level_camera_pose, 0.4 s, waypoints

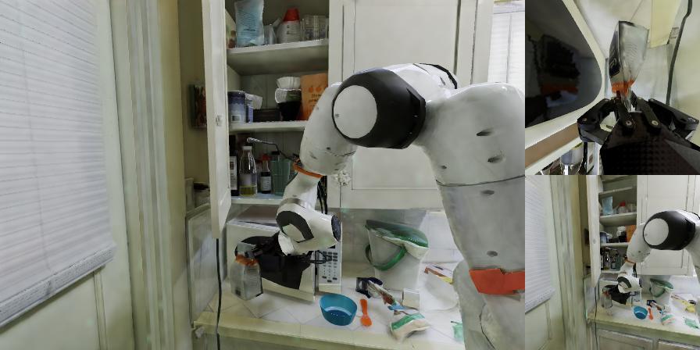R -43 361 849, -69 44 58, -63 2 -77, 27. Camera 560, 0 10 99, 100 1 0
R489590462431544558437502423027

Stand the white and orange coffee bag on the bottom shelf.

R494552461428550548445500416000
